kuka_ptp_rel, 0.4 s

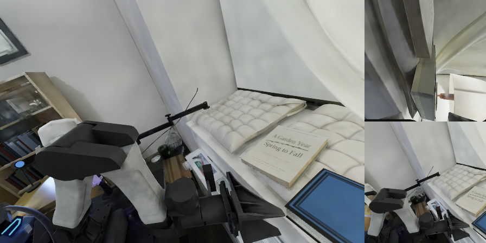R joints -13 135 42 85 -3 -90, 478 -144 90, 98 -17 -14, 13 -4 99, 73. Camera 392 -276 446, -1 90 -43, 91 -17 -37

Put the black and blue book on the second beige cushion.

PTP_REL {A1 -0.05, A2 0.46, A3 0.00, A4 0.72, A5 -0.15, A6 -0.08}
GRIP(73.5)
